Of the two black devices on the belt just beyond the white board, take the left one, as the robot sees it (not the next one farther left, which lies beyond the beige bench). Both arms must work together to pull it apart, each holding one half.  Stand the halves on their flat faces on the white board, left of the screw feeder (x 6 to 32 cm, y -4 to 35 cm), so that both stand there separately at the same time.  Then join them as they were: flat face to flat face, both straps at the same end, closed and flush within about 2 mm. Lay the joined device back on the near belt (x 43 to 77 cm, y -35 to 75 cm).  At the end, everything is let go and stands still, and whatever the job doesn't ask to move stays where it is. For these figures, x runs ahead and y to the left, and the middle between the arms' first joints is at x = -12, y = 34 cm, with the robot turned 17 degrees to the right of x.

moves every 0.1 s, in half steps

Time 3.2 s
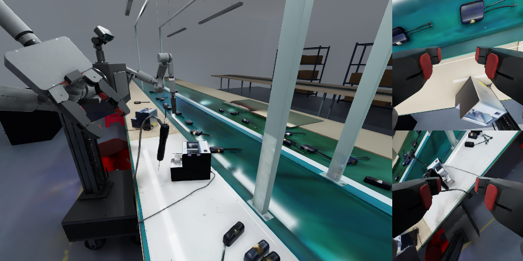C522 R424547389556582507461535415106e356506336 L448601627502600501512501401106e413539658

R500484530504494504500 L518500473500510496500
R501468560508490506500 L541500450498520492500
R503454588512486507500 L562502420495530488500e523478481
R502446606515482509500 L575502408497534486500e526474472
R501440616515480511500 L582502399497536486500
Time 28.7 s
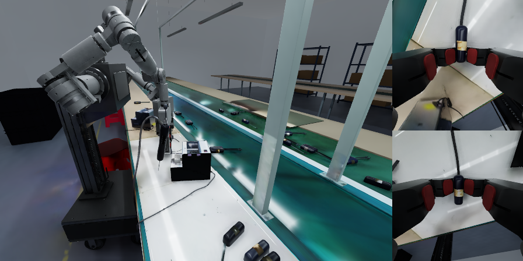C522 R456625477500600500503500400003e437477421 L443626536500600501450501413005e428549592

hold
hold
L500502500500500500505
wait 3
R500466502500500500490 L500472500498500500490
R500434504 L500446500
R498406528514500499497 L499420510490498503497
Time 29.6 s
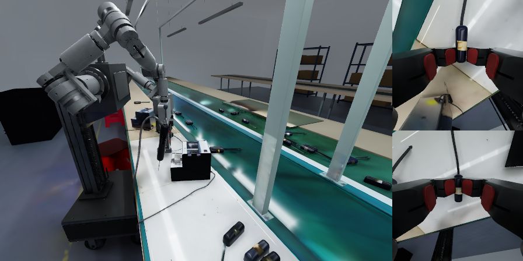C522 R455617478500600502503502400002e435474419 L443619536500600498450498414004e428546593

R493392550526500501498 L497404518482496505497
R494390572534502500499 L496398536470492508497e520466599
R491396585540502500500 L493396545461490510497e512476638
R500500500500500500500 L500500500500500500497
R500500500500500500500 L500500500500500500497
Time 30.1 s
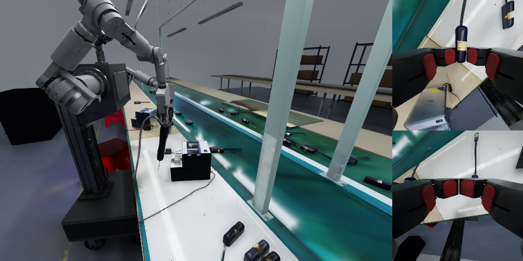C522 R454600489500598520502520402001e430468406 L442603540495598482454482413003e431540607

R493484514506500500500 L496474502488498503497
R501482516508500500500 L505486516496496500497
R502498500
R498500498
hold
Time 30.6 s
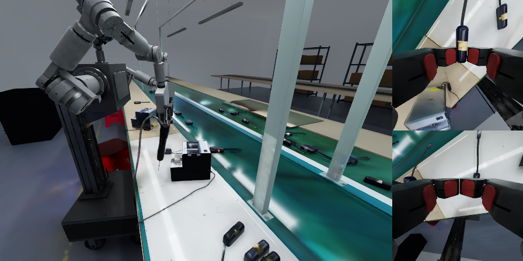C522 R454597492500597524502524403001e430468405 L442600542495598479455480413003e431540609

hold
R503522480490500501540
R508544457480500499540
R507560444474498499540
R509564441472498500540
R505562456480498499540
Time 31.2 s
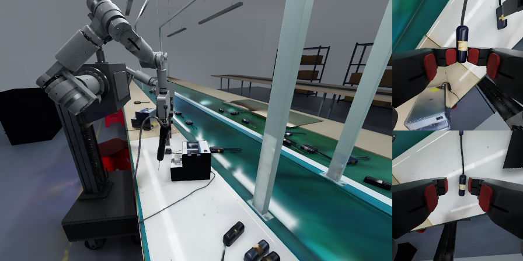C522 R455610480500600505503505400073e432471415 L442600542495598479455480413003e431540609

R502558472486498501533
R501550486494500500539
R500546494498500500511
R500536498
R500530500
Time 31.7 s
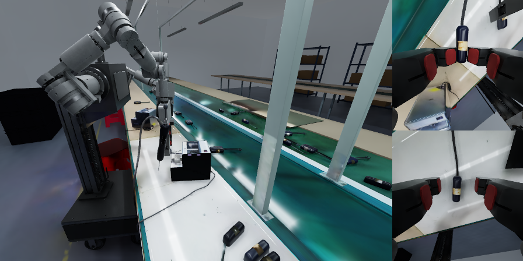C522 R456621477500600500503500400106e436475420 L442600542495598479455480413003e431540609

R500516500e512516499
R500504500e510510495
hold
hold
hold
R498508500500504500495
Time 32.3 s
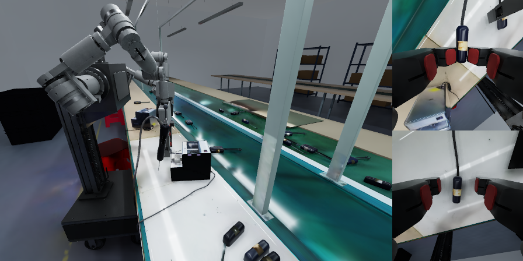C522 R456623477500600501503501400100e437477420 L442600542495598479455480413003e431540609

R496514502498508500495
R496510502498510500491
R496506502500508500491
R498506500500504500491e510510493
R500506502500500500491e512514491
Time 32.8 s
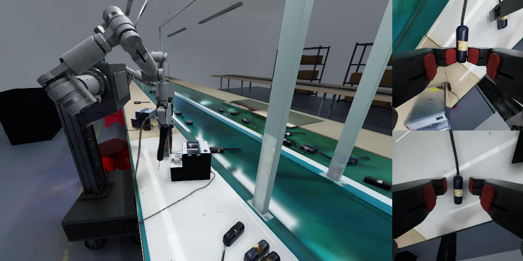C522 R455625478500600500497500400077e438479421 L442600542495598479455480413003e431540609

R500504500500500500491
R500504500500500500491
R500504500500500500491
R500504500500500500491
R500502500500500500491
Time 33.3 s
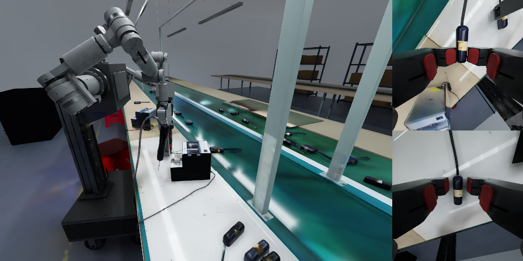C522 R455626477500600500497500400046e439480421 L442600542495598479455480413003e431540609

R500502500500500500491e510512491
R500502502500500500491e510512491
R500504500500500500491
R500502500500500500492
R500502500500500500491
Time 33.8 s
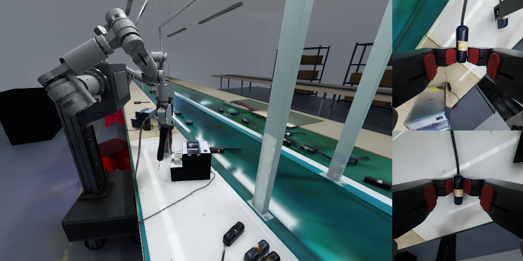C522 R455627477500600500497500400017e440481420 L442600542495598479455480413003e431540609

R500502500500500500495
R500502500
hold
Re508510492
Re506508494
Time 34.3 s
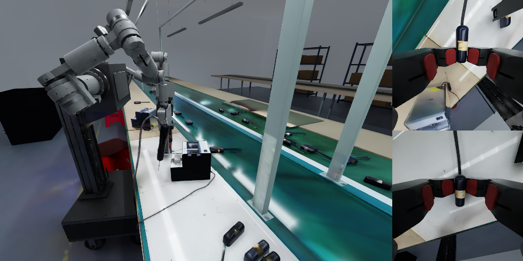C522 R455627478500600500497500400003e441482419 L442600542495598479455480413003e431540609

hold
hold
hold
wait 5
R500466504 L499480510490498503498
R498432506502500500500 L497462518482496505498
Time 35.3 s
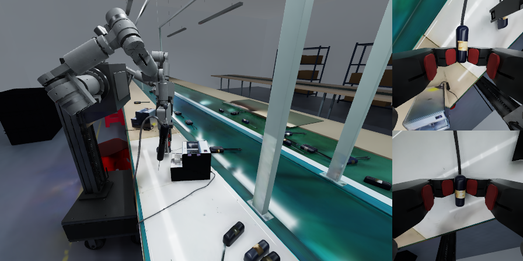C522 R454623478500600500497500400003e440481417 L442598542494596474456474414003e431541613

R496404530516500499500 L496446528476494507498
R495390552526500501500 L494436532472494508498e487498585
R494388574534500500500 L494426538468494508498e480498597
R493394587540500500500 L494418540464492508498
R491396591542500500500 L494416540462492508498
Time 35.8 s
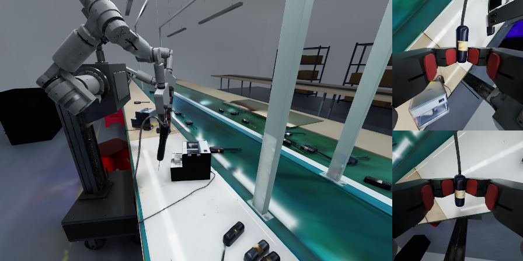C522 R453596495500596527497527404003e434473401 L441579552490585448464448422003e426542633

R491394591542500498500 L494416540462492508498
R491394593542500498500 L492418541463492510498
R491394593542500500500 L492418541465492510498e456508575
R491396591542500500500 L492416541464492508498e454506571
R491396591542500500500 L494414540462492508498
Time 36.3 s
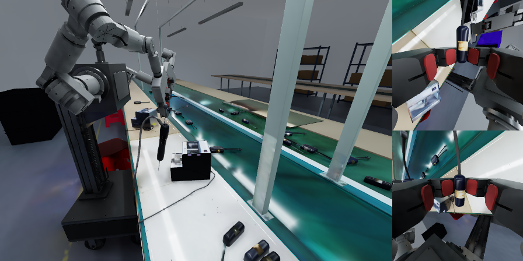C522 R450572516501582558497558418003e431474386 L439559561489565425473425439003e417545650

R491396591542500500500 L494416540463492510498
R489394591542502500500 L492418541463492510498
R489396589542500500500e493502482 L492418541462492508498
R491396591542500500500 L492418541464492508498e456518537
R491398591542500500500 L492418541465492510498e458518532
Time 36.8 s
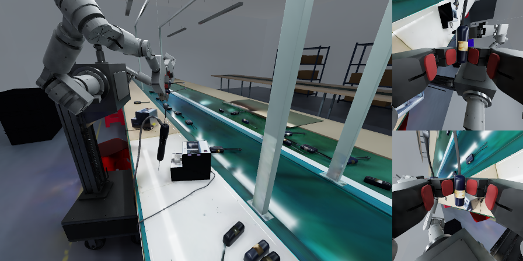C522 R448541543502550586498586450003e430475381 L437535572491532406485406470003e406550659

R489396591542500500500 L494416540463492510498
R489398589542500500500 L494426536466492508498
R489398589542500498500 L494434532470494506498
R489410579536500498500 L496444526474494505498
R490424569530500500500 L497450522478494505498
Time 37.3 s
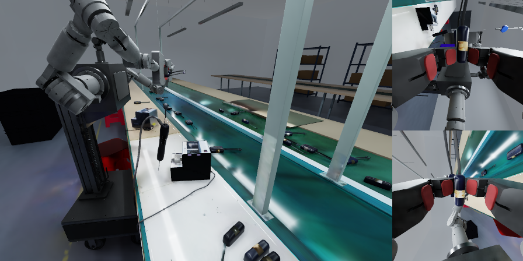C522 R445516565502517599498599483003e431471392 L436518580496504400493400496003e399557662

R493440554524500501500 L497458520482496505498
R495450544520500499500 L497464518484498505498
R497474524512500499500 L499480510490498503498
R498494506 L498494502
hold
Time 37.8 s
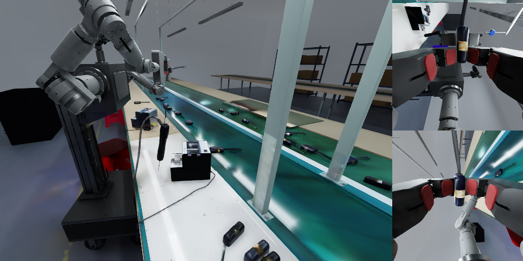C522 R444508572502505600499600495003e432471401 L436512583498495400496400505003e397560662

hold
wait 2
R500498506 L500500494
R501498512 L501500488
R501500514 L501500486
R501502514 L499500488
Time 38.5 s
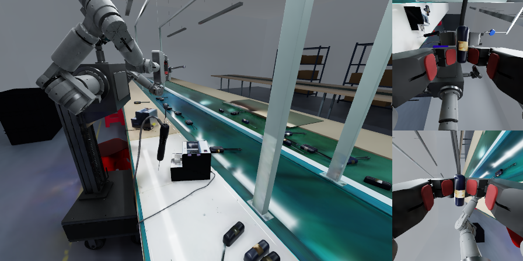C522 R444508574502505600499600495003e432471403 L435511581498495400495400505003e397561661

R501500512 L499500490
R501500510 L499500490
R498502508 L499500490
R500502508 L500500492
R500500506 L500500496
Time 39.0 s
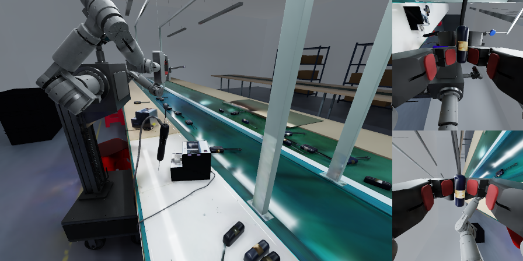C522 R445508577502505600499600495003e433471405 L435512579499495400495400505003e397562660

hold
hold
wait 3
R500500500500500500540
R500500500500500500540
R500500500500500500540
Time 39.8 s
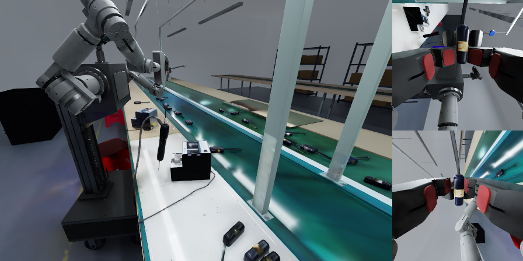C522 R445508577502505600499600495051e433471405 L436511579499494400495400506002e397562660

R500500500500500500540
R500502500500500500540
R500500500500500500530
R498498500500500500519
hold
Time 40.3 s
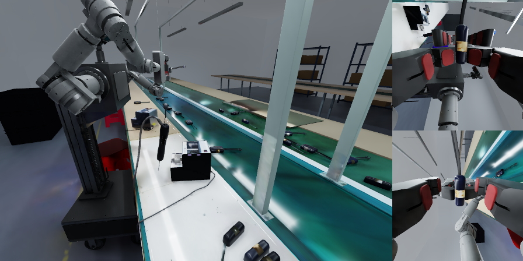C522 R444508577502505600499600495106e433471405 L435512579498495400495400505003e397562660

hold
hold
hold
R505498486 L501502524
R510498471 L503504548
R514496461 L526536543512498501498
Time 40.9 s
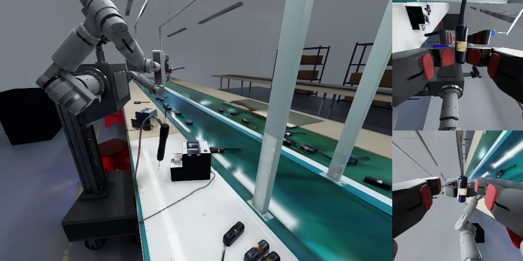C522 R446508573502505600500600495106e433472401 L437514584498496400496400504003e397559662

R512498459 L548568529522498501498
R512498463 L564592502530496502498
R508498469 L573604478534496502498
R505498484 L576608470534496502498
R502500496 L578606467534494502498
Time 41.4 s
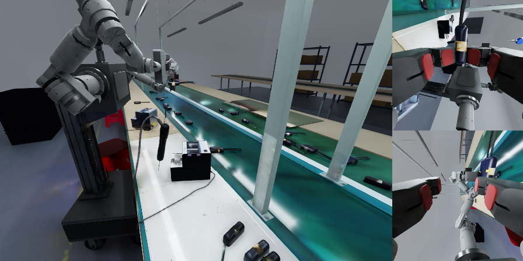C522 R448507566502505600500600495106e434475392 L454539582502524403498403476003e404549662

L578606467534494502498
L578606467534496502498
L578606467534496502498
L578606467534496502498
L578608467534496502498
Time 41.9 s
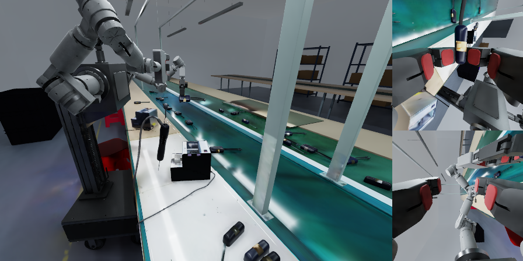C522 R448507566502505600500600495106e434475392 L472564574504550413502413450003e413544655

L578606467534494502498
L578606467534494500498
L580606467534496500498
L578606467534496502498
L578604467534496502498
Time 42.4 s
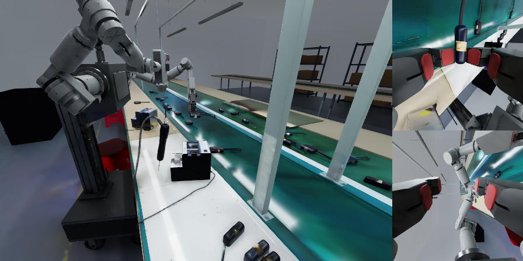C522 R448507566502505600500600495106e434475393 L495595565507576436506435424003e425538639

L563598474528496500498
L551590479522498501498
L529580486514500501498
L516572493508500500498
L506560496
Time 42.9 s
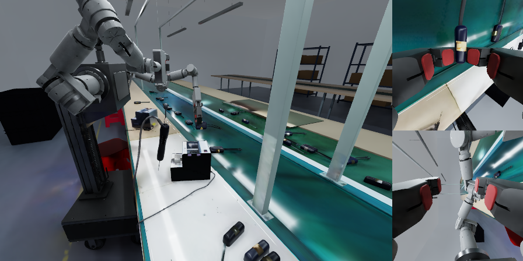C522 R448507566502505600500600495106e434475393 L505616560507584447508446416003e430534626

L502552500
L498544502
L500534500
L500518500
L500504500e500510494
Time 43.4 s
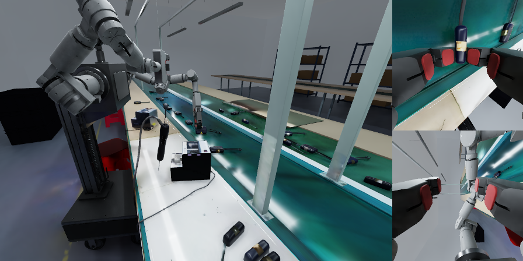C522 R448507566502505600500600495106e434475393 L504625561507585447508447416003e429539626

hold
hold
hold
hold
L500500500500500500540
L500498500500500500540
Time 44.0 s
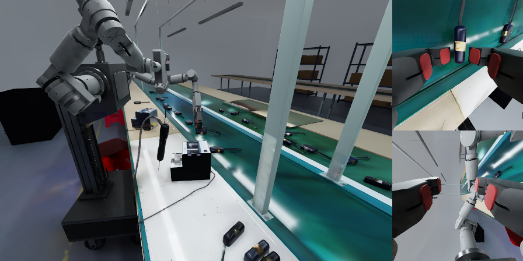C522 R448507566502505600500600495106e434475393 L505625561507585448508447416035e429540625

L500494500500500500540
L500500500500500500540
L500500500500500500540
L502498500500500500530
L500500502500500500518
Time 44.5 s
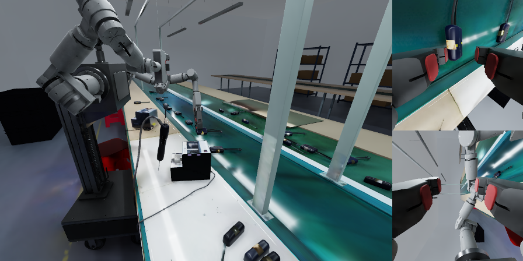C522 R448507566502505600500600495106e434475393 L505623559507584446507446416096e429539625

L500502502500500500510
L500504502500500500506
L500502504502500500506
L500502504502500500506
L500504504500500500506
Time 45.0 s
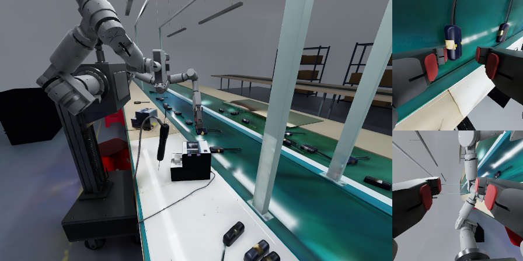C522 R448507566502505600500600495106e434475393 L505623559507584446507446416098e429539625

L498504504500500500506
L498502504502500500506
L500502504502500500506
L500504502500500500506
L500502502500500500506
L500502504500500500506
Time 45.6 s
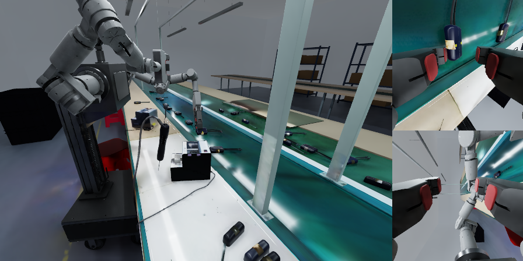C522 R448507566502505600500600495106e434475393 L505623559508584446507446416098e429539625

L500504504500500500506
L500502504502500500506
L500502504502500500506
L500504504500500502506
L500502502500500500506
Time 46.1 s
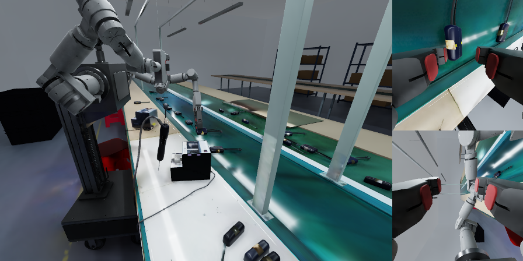C522 R448507566502505600500600495106e434475393 L505623559507584446507446416098e430538624

L500502502502498500506e498506504
L498504504502500500505
L498502504500500500505
L500504504500500500506
L500504504500500500505
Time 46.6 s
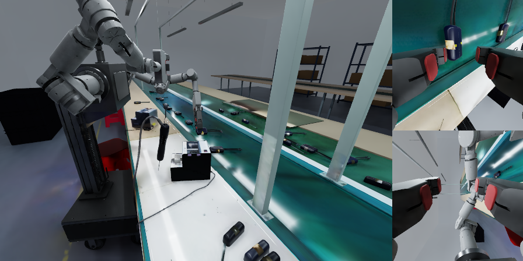C522 R448507566502505600500600495106e434475393 L505623559508584446507446416099e429539625

L500502504500500500506
L500502504502500500506
L500502502502500500506
L498504502500500502506
L498504504500500502506
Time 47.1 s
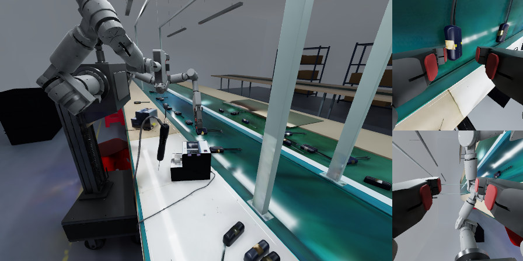C522 R448507566502505600500600495106e434475393 L505623559507584446507446416098e429539625

L500502504500500500506
L500502502500500500506
L500504504502500500506
L500502504502500500506
L498502502500500500506
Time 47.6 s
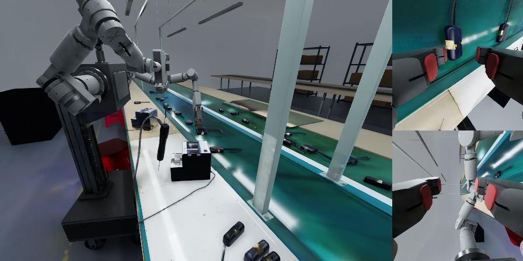C522 R448507566502505600500600495106e434475393 L505623559507584446507446416099e429538625

L498504502500500500506
L500498506500498500506
L500492508502498500505
L499490510502500500505
L497490512
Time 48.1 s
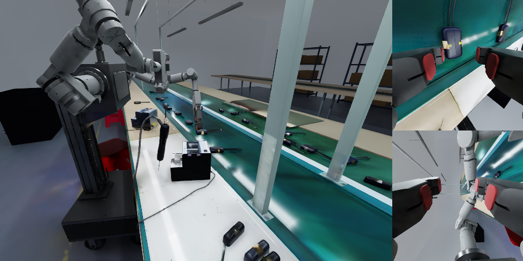C522 R448507566502505600500600495106e434475393 L505621561508584447507446416106e429539626

L497486514
L497484516
L497476520
L497466524
L498454528
